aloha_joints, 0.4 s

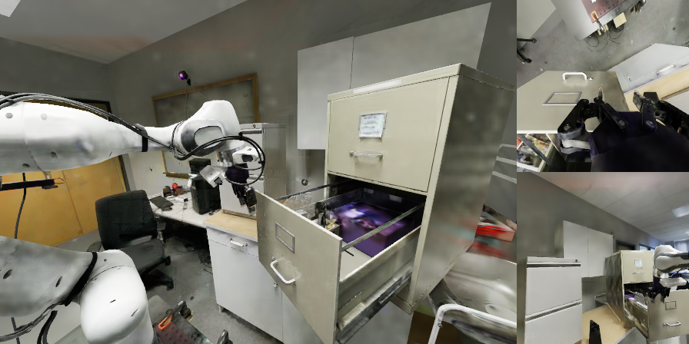R joints -12 -43 -9 -137 -9 106 12, 344 -162 382, 19 -9 -98, 48 88 1, 65. Camera -84 -493 639, 81 53 -24, 54 -84 -5
[-0.204, -0.756, -0.159, -2.384, -0.154, 1.848, 0.203, 0.74]

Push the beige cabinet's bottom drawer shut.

[-0.209, -0.668, -0.232, -2.290, -0.176, 1.845, 0.119, 0.74]
